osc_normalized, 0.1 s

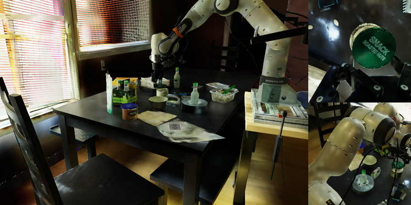R 683 -85 91, -1 -2 -100, 10 99 -2, 81. Camera 200 1341 478, 32 -89 -32, -94 -34 0

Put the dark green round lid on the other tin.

[-0.004, -0.013, -0.004, 0.000, 0.000, 0.000, -0.32]
